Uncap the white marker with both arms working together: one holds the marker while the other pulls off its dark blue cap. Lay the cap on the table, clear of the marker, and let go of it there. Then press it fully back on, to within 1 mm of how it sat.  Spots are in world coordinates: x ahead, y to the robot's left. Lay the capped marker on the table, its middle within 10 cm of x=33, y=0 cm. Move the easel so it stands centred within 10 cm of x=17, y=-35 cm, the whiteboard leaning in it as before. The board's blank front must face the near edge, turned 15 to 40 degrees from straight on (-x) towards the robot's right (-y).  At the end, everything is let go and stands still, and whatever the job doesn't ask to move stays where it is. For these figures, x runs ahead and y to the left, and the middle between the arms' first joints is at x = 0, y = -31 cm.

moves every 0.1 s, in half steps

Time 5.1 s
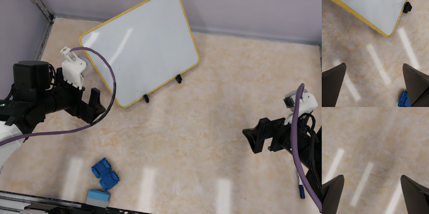C571 R570649291468559574595515529095 L448655310546573551583486446094

R512508495494502499465
R522514490486504496465
R545528478474506494475
R567536472464510490500
R562520481474510489500
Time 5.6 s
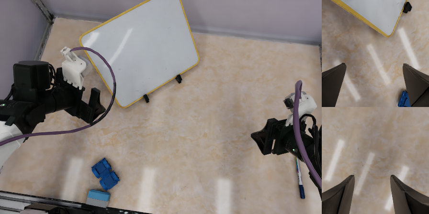C571 R575655288472569566596516524061 L448655310546573551583486446094

R564520478470508487500
R566524471468506488500
R558516481473506491500
R565522476469508489500
R565526469465508489500
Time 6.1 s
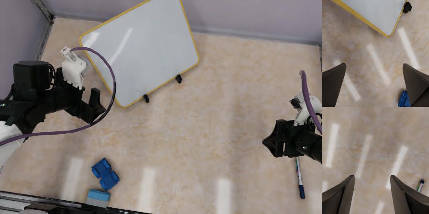C571 R585661283478582552597515517061 L448655310546573551583486446094

R556516475472506488500
R566522471468508488500
R569526466463508488500
R559518475471508490500
R566524471467510490500
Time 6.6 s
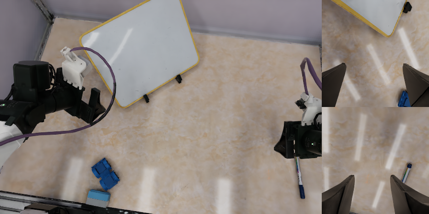C571 R597668278486593534599511508061 L448655310546573551583486446094

R568526464463510488500
R558516472471508490500
R562520469469508489500
R557518466469506489500
R558516472469506489500
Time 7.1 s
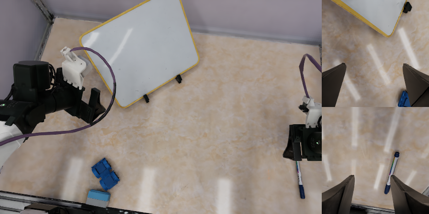C571 R606673274493598518600507503061 L448655310546573551583486446094

R545510478476506493500
R539506477478506494500
R534500478482506494500
R535502481482506494500
R532502482484506495500
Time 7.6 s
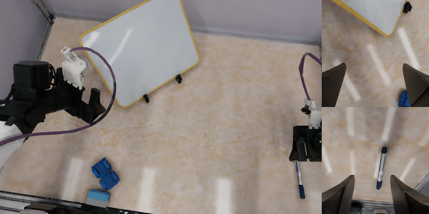C571 R611676271497600507600503500061 L448655310546573551583486446094

R529502482484504495500
R528500484486504496500
R528498484486504496500
R527500486488504497500
R523498485488504497500
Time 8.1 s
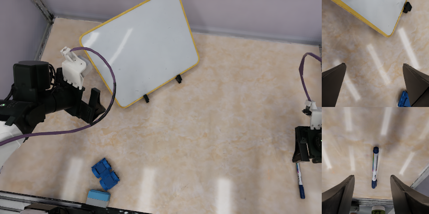C571 R615678271499600501600501498061 L448655310546573551583486446094

R517494487491504499500
R513492489494504499500
R510490492
R510490492
R509490493
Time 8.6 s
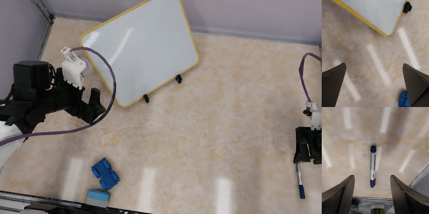C571 R616678270499600499600501498061 L448655310546573551583486446094

R509492493
R506494494
R500498496
hold
hold
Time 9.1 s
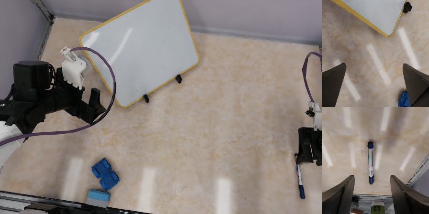C571 R617677269499600498600501497061 L448655310546573551583486446094

hold
hold
hold
R500506500500500500485
R499510495500500500485
R498514492500500500489
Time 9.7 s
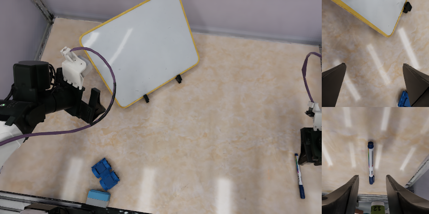C571 R617677269499600498600501497047 L448655310546573551583486446094

R497518489
R496522484
R493524480
R495524481
R497522482
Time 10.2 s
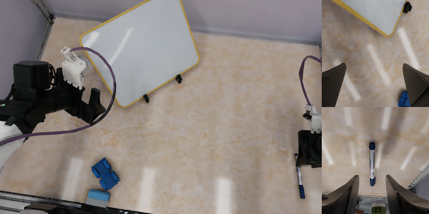C571 R616680267498600496600501497046 L448655310546573551583486446094

R497520485
R497520482
R496520484
R497518485
R500516488
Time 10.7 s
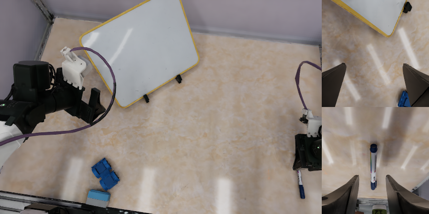C571 R615683265498600496600502497046 L448655310546573551583486446094

R500516488
R499514490
R499516490
R500516493
R500516493
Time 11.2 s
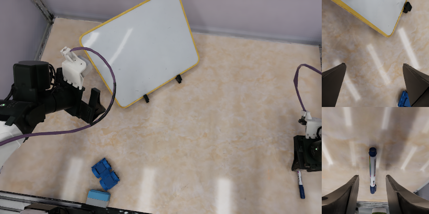C571 R615685264498600497600501497046 L448655310546573551583486446094

R498518492
R498522492
R496522491
R497524489
R495528488
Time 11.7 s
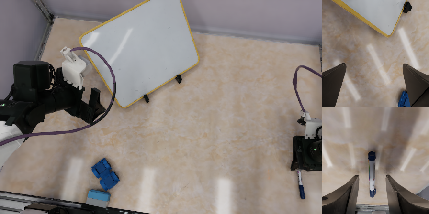C571 R616687265499600498600501497046 L448655310546573551583486446094

R495526488
R495528488
R497530489
R497528489
R500500500
hold
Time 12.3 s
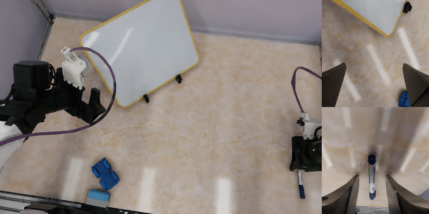C571 R616688265499600498600501497046 L448655310546573551583486446094

hold
hold
R500502500501500498460
R500502500501500498460
R500502500501500498468
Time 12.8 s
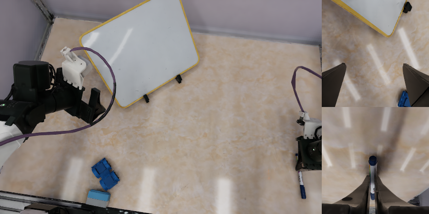C571 R616688265499600498600501497009 L448655310546573551583486446094

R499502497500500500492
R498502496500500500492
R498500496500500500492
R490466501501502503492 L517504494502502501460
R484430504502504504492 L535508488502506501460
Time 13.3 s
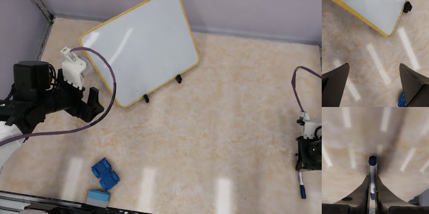C571 R616688265499600497600501497009 L448656310546573551583486446070

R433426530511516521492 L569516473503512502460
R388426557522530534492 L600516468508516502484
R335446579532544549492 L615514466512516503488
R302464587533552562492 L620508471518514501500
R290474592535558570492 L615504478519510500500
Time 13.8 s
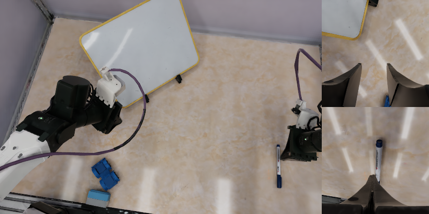C571 R595680274481598509596520482000 L468663300550576542574488434040

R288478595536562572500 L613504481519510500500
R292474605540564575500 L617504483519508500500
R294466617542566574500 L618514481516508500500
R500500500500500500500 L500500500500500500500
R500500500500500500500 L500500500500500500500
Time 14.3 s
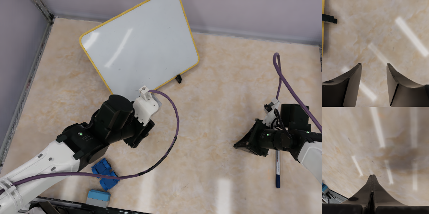C571 R566682282461588527580547463000 L485666293552575540567493426040

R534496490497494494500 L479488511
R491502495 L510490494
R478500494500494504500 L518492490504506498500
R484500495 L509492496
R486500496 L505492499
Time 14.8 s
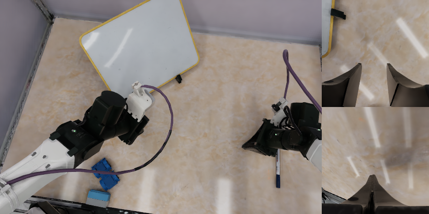C571 R570682282463589526581544462000 L483666294552575541568493427040

R486500496 L505492499
R487500495 L507492500
R489498498 L506490501
R493498500 L505490503
R496496502 L502492504
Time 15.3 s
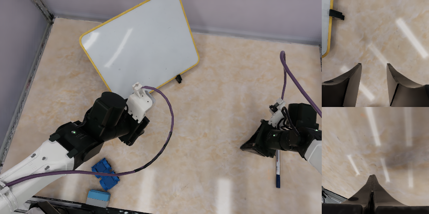C571 R569682281462589525581545463000 L484665294552575541568493427040

R498496503 L502496504
hold
hold
hold
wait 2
R514498496500496493540
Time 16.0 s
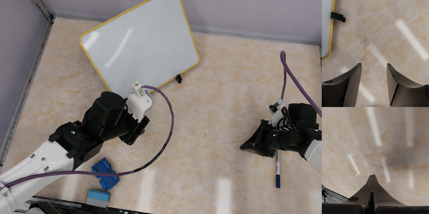C571 R568682281461589525581546463004 L484665294553574542568493427040

R526498492495492488540
R549496480490484478540
R572494473484478468518
R591492468481474461514
R602498461477474456506
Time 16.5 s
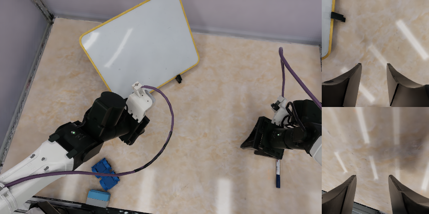C571 R575680279470593519589535472055 L484665294553574542568493427040

R598504451473474459500
R588506450472476460500
R579502456475478467500
R560500468480484474500
R555498474483488478500
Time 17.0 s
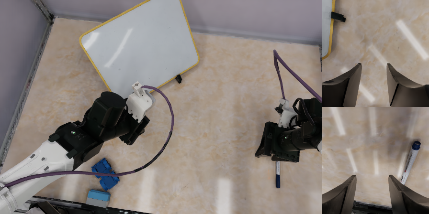C571 R586681273485599507597516482055 L484665294553574542568493427040

R550498478486490480500
R549498480486492480500
R548498482487494483500
R545496483487494483500
R544496484489494484500
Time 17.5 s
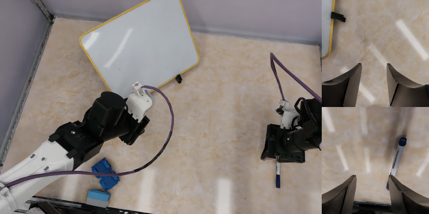C571 R591681272491600503599509487055 L484665294553574542568493427040

R542496483489494484500
R539496486488496486500
R533496487490498489500
R529496490492500490500
R526498492491502492500
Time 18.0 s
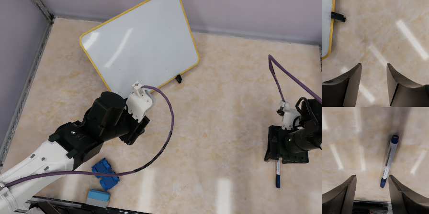C571 R593681271495600501599506490055 L484665294553574542568493427040

R524498491492502493500
R521498492492502493500
R521498492492502493500
R518498492494502494500
R512498495495500497500
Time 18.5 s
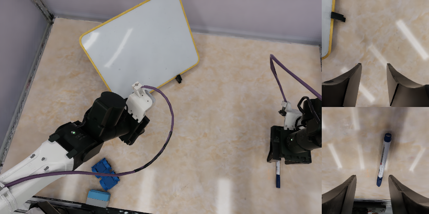C571 R595681270497600499599503489055 L484665294553574542568493427040

R505498496
hold
hold
hold
hold
hold
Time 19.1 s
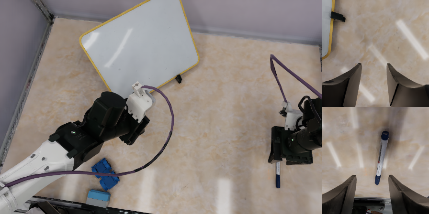C571 R596680269498600498599502489055 L484665294553574542568493427040

R502504504501502498490
R509508505501504498490
R510512506501504498493
R514516508
R515516509502506497500
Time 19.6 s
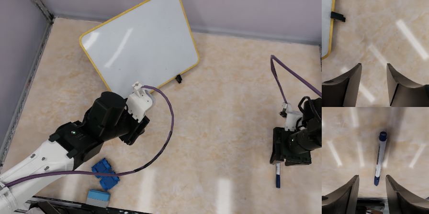C571 R597682269497600496599502488046 L484665294553574542568493427040

R515514514504506498500
R514514515505506496500
R514516515505506496500
R512514514505504496500
R511516513506504497500
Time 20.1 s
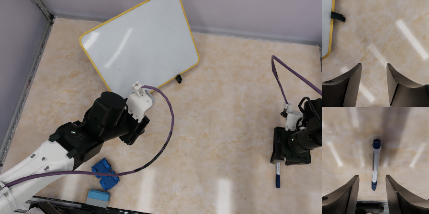C571 R598684270498600496599501487046 L484665294553574542568493427040

R510518511505504499500
R508516510504504498500
R504520505
R501522503
R501520503
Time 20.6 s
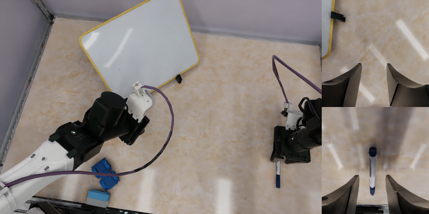C571 R600686271499600497599501486046 L484665294553574542568493427040

R500522500
R499526497
R499526495
R498528492
R497530489
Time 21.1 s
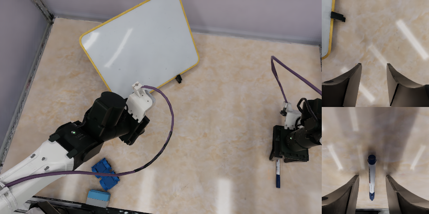C571 R600688272499600498599501486046 L484665294553574542568493427040

R496526491
R500500500500500500500
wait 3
R501502503500500500460
R501502503500500500460
R501502503500500500467
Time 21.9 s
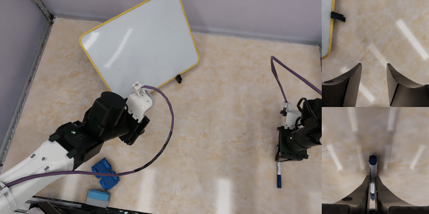C571 R600688272500600498599500486009 L484665294553574542568493427040

R499502502502500501492
R497502501502500501492
R498500499502500501492
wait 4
R495466501501502503492 L505500499
R489430503502504504492 L511502497500502500500
R453426521510514518492 L522504494502504501500
R419428538520524528492 L532504493
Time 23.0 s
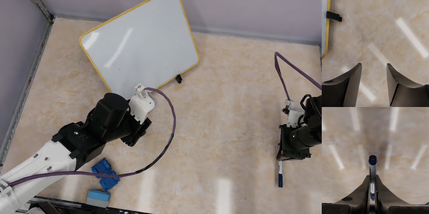C571 R599683274497600500599503484009 L485666292553575540566493425040

R382448551527534541492 L540500496504504500500
R358466556528538551492 L544496500508502498500
R344474559529542557492 L547490507509500496500
R343480561531544558492 L549484511511500493500
R345476569534546560492 L553482513511500493500
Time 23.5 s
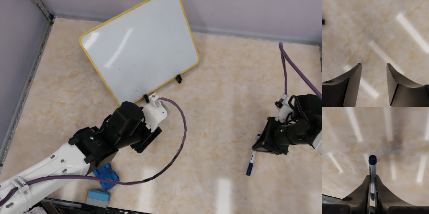C571 R576681281473595516589531466009 L492670288552577537563495422040

R347472579539548560492 L555478514512500491500
R349468587541548561492 L558474516514500492500
R350464593542548562492 L560470517515500490500
R351458598543548560492 L562468518515500490500
R352452601545548561492 L560470517513500489500
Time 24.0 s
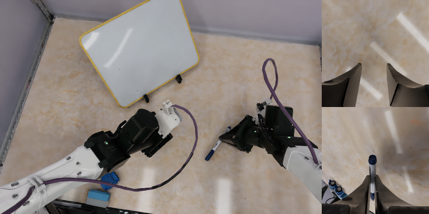C571 R550683290455580540564560452009 L499672286553576537560498420040

R355444605548548563492 L560472517512500491500
R358442607550548564492 L561472515512500491500
R403450589539538548492 L550470518511498490500
R447454566529528533492 L536468521511496490500
R482448550523520520492 L523466523509494489500
